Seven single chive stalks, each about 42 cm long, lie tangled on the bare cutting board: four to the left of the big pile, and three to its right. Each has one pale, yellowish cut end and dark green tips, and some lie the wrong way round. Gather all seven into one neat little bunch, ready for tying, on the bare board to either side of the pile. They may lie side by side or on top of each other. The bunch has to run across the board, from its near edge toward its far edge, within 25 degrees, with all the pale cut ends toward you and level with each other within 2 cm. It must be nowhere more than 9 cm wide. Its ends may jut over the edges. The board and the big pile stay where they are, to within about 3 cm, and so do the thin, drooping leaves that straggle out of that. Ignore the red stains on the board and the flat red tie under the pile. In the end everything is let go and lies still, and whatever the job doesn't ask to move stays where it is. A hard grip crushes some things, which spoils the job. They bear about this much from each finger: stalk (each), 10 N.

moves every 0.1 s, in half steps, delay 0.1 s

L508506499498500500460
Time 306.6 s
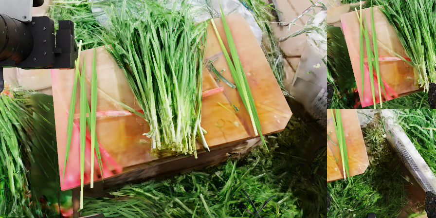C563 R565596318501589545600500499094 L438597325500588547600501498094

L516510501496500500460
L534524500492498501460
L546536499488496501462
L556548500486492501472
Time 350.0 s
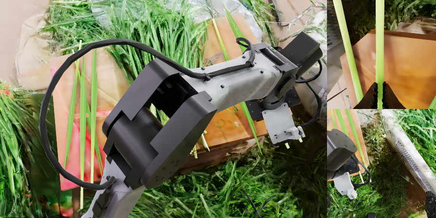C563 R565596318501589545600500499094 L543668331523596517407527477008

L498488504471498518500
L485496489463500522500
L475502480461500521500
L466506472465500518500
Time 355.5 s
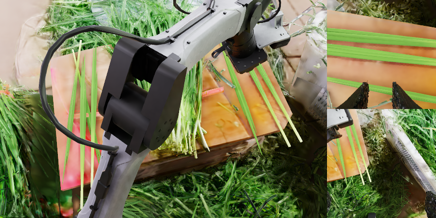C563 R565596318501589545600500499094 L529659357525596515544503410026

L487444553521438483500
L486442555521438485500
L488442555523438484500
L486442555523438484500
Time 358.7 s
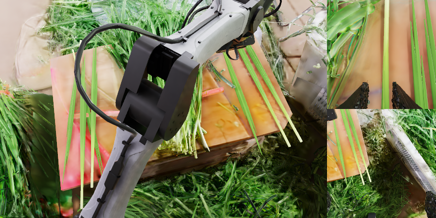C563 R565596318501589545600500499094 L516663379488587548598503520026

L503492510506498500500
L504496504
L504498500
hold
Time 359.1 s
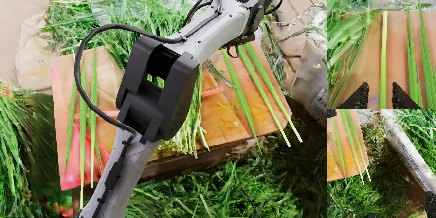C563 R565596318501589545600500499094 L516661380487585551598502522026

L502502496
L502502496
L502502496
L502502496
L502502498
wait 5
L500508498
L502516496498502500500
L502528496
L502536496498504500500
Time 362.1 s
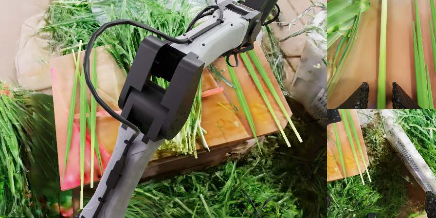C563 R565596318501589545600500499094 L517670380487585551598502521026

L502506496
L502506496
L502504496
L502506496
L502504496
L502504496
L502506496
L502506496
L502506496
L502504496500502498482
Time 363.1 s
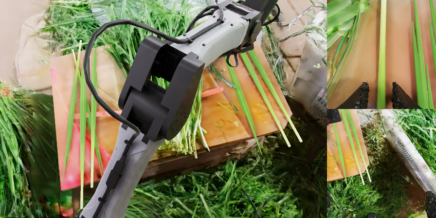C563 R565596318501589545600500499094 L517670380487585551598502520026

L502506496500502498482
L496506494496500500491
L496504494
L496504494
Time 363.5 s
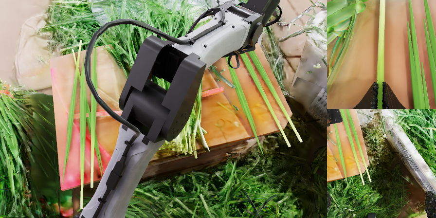C563 R565596318501589545600500499094 L518670380488584553598502520007

L496504494
L497496492
L499490492
L500468494
L502446494
L500434496
L498424502
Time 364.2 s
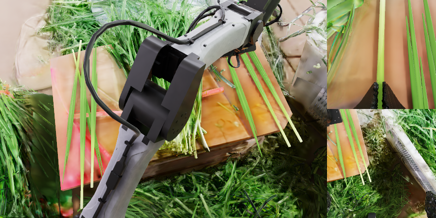C563 R565596318501589545600500499094 L518668379489587549598502518007

L494434506
L494444506506498502500
L494452506508496501500
L495452510508496499500
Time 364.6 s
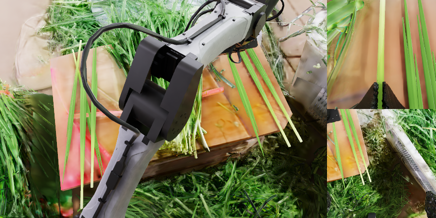C563 R565596318501589545600500499094 L518666378489587547598503518007

L495452512510496499500
L495450512510496499500
L497452514510496499500
L497454512510498499500
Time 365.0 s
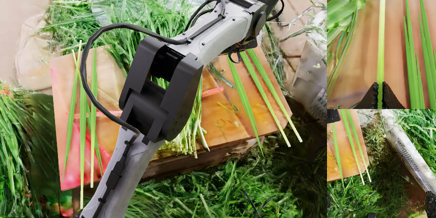C563 R565596318501589545600500499094 L518665378489588547598503518007

L497464510510498499500
L494474506506498500500
L496478504506498500500
L496486502
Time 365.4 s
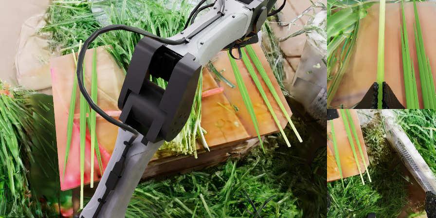C563 R565596318501589545600500499094 L518661379489586550598502518007

L498494502
hold
L500508498
L500508498
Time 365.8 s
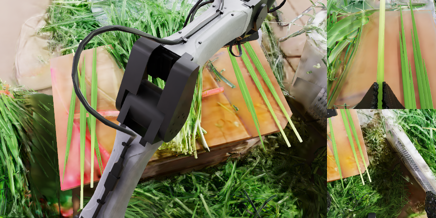C563 R565596318501589545600500499094 L518659380489585551598502519007

L500510498
L500508498
L500508498
L500506500
L500504500
hold
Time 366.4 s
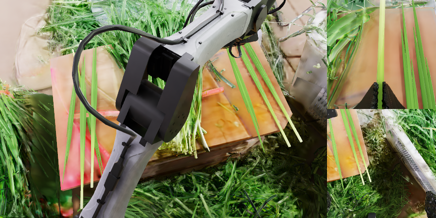C563 R565596318501589545600500499094 L518660379488586550598502519007

hold
L502498504
L502498504
L502498504
L502498504
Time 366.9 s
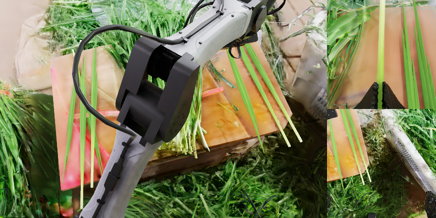C563 R565596318501589545600500499094 L518660379488586550598502519007

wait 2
L505486490496506498500
L509472477492512499500
L517446455484524499500
L523420430476536500500
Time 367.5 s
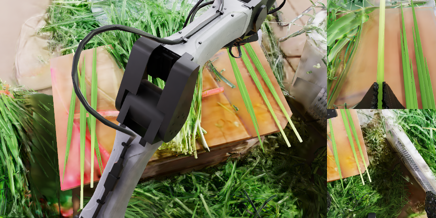C563 R565596318501589545600500499094 L518659378490586550599502517007

L525416418472546502500
L527420416470552502500
L529446416472558504500
L527470420472562508500
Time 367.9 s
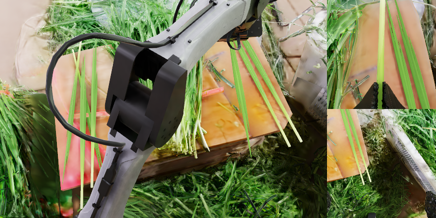C563 R565596318501589545600500499094 L520646371499590544600502497007

L521490424475562510500
L519502427477564510500
L517508427477564512500
L517508429479564511500
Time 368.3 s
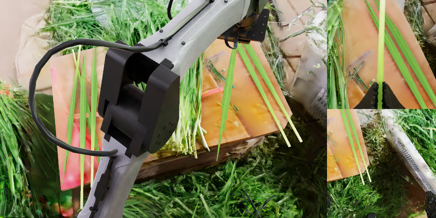C563 R565596318501589545600500499094 L523644364507593537595505470007

L519504431481564511500
L519506429481566511500
L517504429481566511500
L517504427481566511500
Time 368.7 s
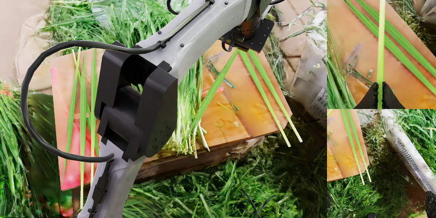C563 R565596318501589545600500499094 L525643359511594531583508445007

L515504427481564513500
L513504425483564513500
L513504425483564513500
L513502425483564513500
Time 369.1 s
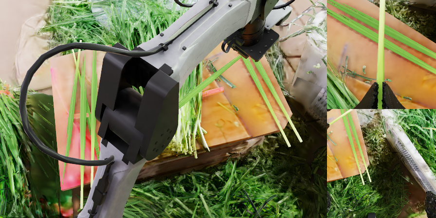C563 R565596318501589545600500499094 L528643354513596525565511424007

L511500427485564513500
L511500427485564513500
L510500431487564511500
L508502433487564511500
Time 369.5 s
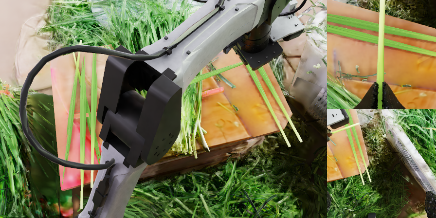C563 R565596318501589545600500499094 L530643348513597520541513410007

L506504437487564511500
L504508440489564511500
L502512442489566509500
L502514442489566509500
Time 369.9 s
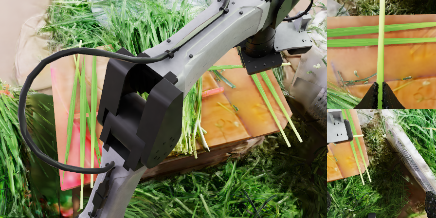C563 R565596318501589545600500499094 L531644344513598517514515402007

L507510447490566505500
L509510449490564505500
L511508449490566503500
L513508451492566503500
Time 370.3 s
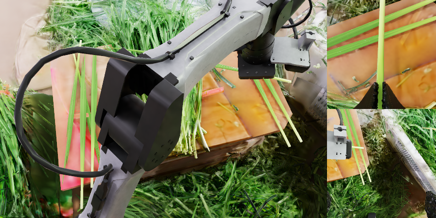C563 R565596318501589545600500499094 L531646341513598513485515402007

L511510451492566503500
L511510451492566501500
L513508453494566500500
L515506455494564498500
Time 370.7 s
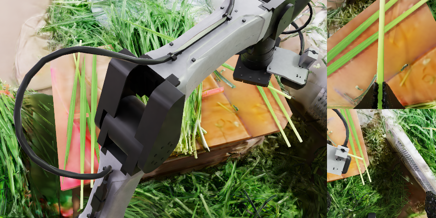C563 R565596318501589545600500499094 L530647338513599509458514410007

L517506457494564498500
L517506457494566496500
L517508455494566496500
L515510455494566496500
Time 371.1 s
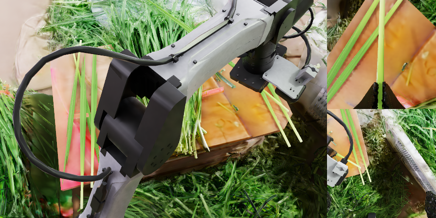C563 R565596318501589545600500499094 L531648336514599507435514426007

L517508455494566496500
L517508455494566496500
L517512455494566496500
L515520453494564496500
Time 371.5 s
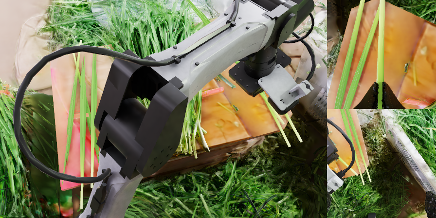C563 R565596318501589545600500499094 L533650333515599504416515447007

L515532457494552496500
L518536463494538496500
L518536471494526494500
L520530475492520495500
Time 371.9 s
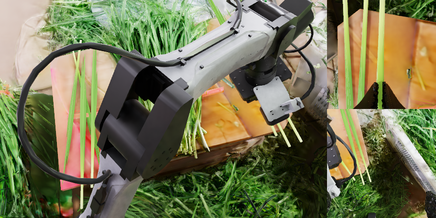C563 R565596318501589545600500499094 L534655331515599503408516464007

L516528475492516495500
L516528473490512497500
L512534469488512499500
L512532469488510499500
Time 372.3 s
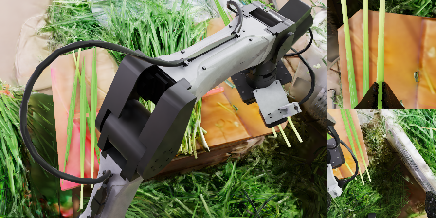C563 R565596318501589545600500499094 L535657332517598504407518468007

L510538469488510501500
L510536469486510501500
L508532469486510501500
L506530470486508501500
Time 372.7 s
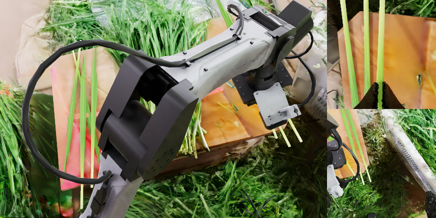C563 R565596318501589545600500499094 L535658332518598505407519470007

L504530468484508503500
L502530468484508503500
L504528468484506503500
L504528470486506503500
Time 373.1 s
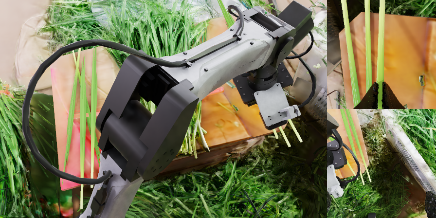C563 R565596318501589545600500499094 L536658331519598504406520471007

L498528476488504505500
L495526482490502505500
L491518491492500505500
L492508495
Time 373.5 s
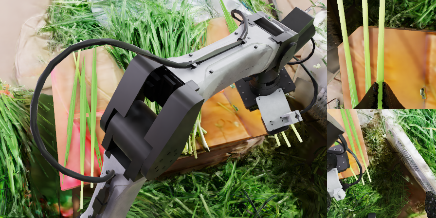C563 R565596318501589545600500499094 L537661328519598500406518472007

L494500498
L494498498
L494498498
L494498500
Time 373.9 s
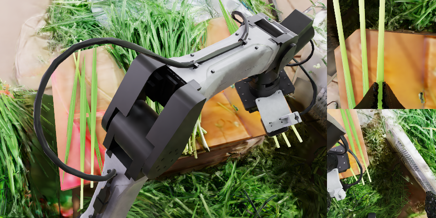C563 R565596318501589545600500499094 L537662328518598499406517472007

L496498500
hold
hold
hold
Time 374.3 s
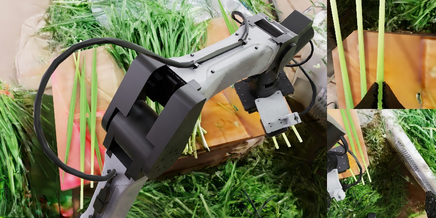C563 R565596318501589545600500499094 L536662327518598498405516472007

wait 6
L502510506514500503500
L503524510526500506500
L503526516533500508500
L514512525538500505500
L516494531538498499500
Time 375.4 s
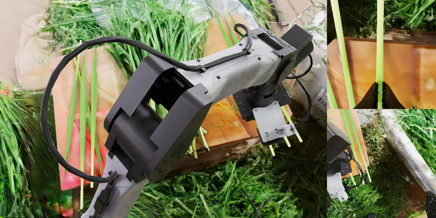C563 R565596318501589545600500499094 L535668326511599504404512475007

L514490533534496498500
L512482531528496494500
L512474529522496495500
L510474527520496493500
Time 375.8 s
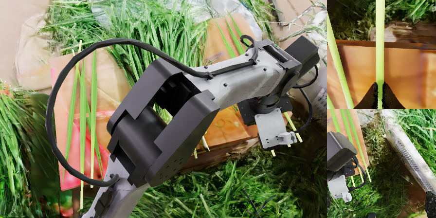C563 R565596318501589545600500499094 L535671326509599510403511477007

L510474527518494493500
L510468525514494493500
L510464525510494493500
L516452523497496492500
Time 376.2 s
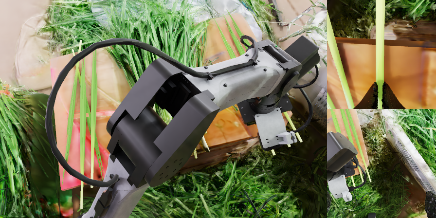C563 R565596318501589545600500499094 L535670327509599511404511476007

L521440521488496493500
L531450520482496493500
L523488509474498500500
L512524493470498508500
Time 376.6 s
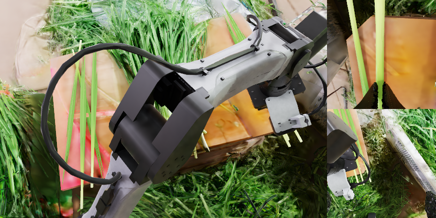C563 R565596318501589545600500499094 L542659333516598511405518475007

L505532484473500510500
L505520486476500506500
L503512488484500503500
L503514492488498501500
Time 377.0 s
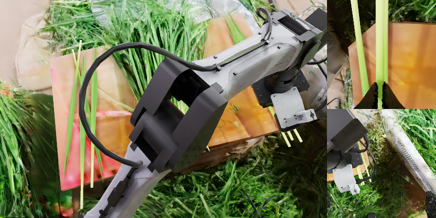C563 R565596318501589545600500499094 L544663332512599503404512474007

L499524492490498501500
L502528494490498501500
L502526494490498501500
L502524496492498501500
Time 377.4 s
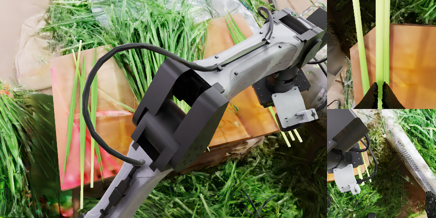C563 R565596318501589545600500499094 L544664332512599502404512474007

L502520496492498501500
L502516496492498501500
L502516496492498499500
L502514498494498498500
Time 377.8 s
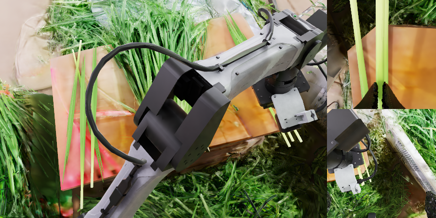C563 R565596318501589545600500499094 L544665331511599501404511474007

L502510498
L500504502
hold
hold
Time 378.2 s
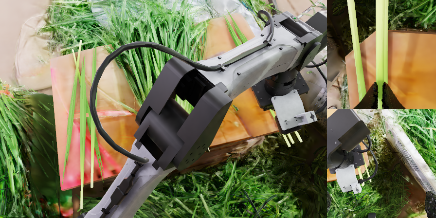C563 R565596318501589545600500499094 L544666331512599498404511473007

hold
hold
hold
hold
L502500500500500500518
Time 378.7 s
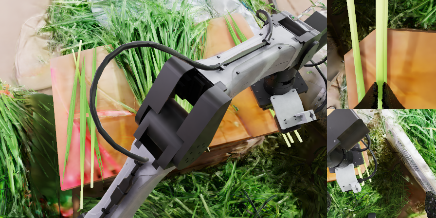C563 R565596318501589545600500499094 L544667331512599498404511473007

L502500500500500500518
L502500500500500500510
hold
hold
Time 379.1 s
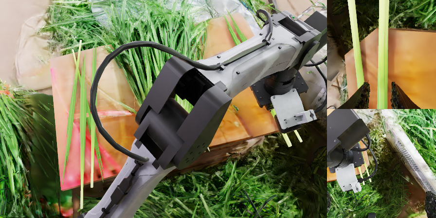C563 R565596318501589545600500499094 L544667331512599498404511473024

hold
L502490500502500498500
L502478502
L504452504508500493500
L506428506511500487500
L486410497513488487500
L470386494515474487500
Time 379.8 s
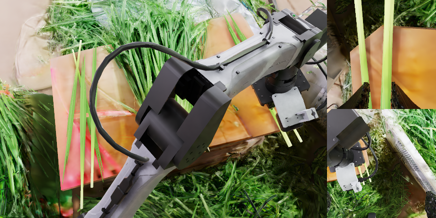C563 R565596318501589545600500499094 L544664331513599499405512472024

L451384487515460489500
L441398492515450491500
L427430491512444497500
L423452493510442501500
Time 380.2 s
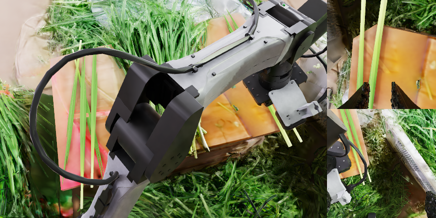C563 R565596318501589545600500499094 L537651327515599504413516454024

L424462495510440501500
L427460495510440499500
L427460495512438499500
L427462495512438499500
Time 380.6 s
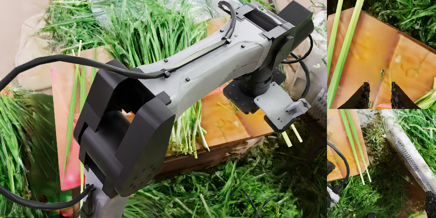C563 R565596318501589545600500499094 L525649324509599506429511431024

L425468493512438499500
L423472493512440499500
L423474491512440499500
L425476493512440499500
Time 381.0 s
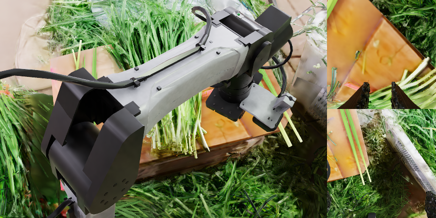C563 R565596318501589545600500499094 L514648321505600507451508413024

L425478491512440499500
L423480489512440499500
L421480487510440499500
L421480487510440499500
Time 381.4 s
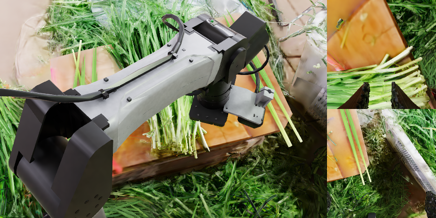C563 R565596318501589545600500499094 L504647318501600507478507403024

L421482485508440499500
L416484479508442501500
L416486475506442502500
L414486474504442504500
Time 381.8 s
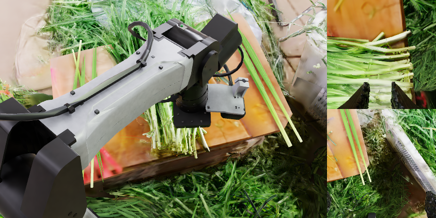C563 R565596318501589545600500499094 L493646316500600507508507401024

L412488472502442504500
L412490468502442504500
L409492464500444504500
L413492462500444504500
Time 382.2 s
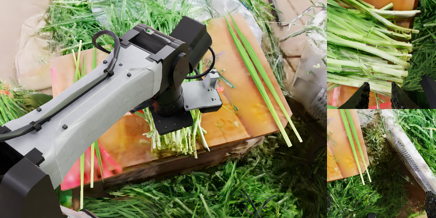C563 R565596318501589545600500499094 L482645313498600506536506407024

L413494464500444504500
L415496459500444504500
L417496459498444504500
L417496457498446502500
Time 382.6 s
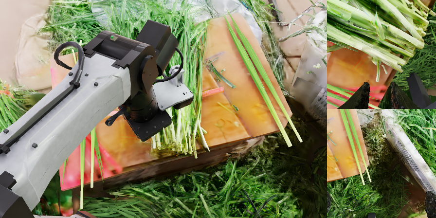C563 R565596318501589545600500499094 L470645310497600504562505422024

L419496457498446502500
L421498455498446500500
L425498455498448500500
L427500453498448498500
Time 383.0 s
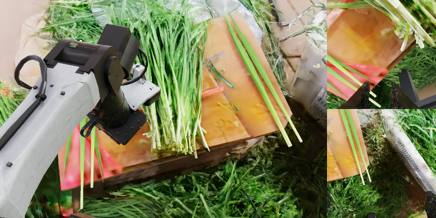C563 R565596318501589545600500499094 L457644308496600502583504444024

L431502452498450498500
L433502452498450498500
L435506452498450498500
L437512452498450498500
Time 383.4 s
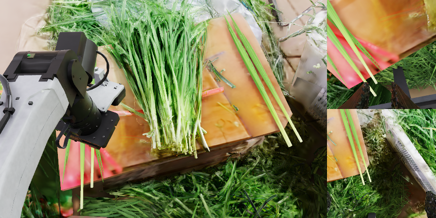C563 R565596318501589545600500499094 L445644304497600500595503470024

L439532454498452498500
L447546457500458498500
L462544468502470498500
L473542488508480501500
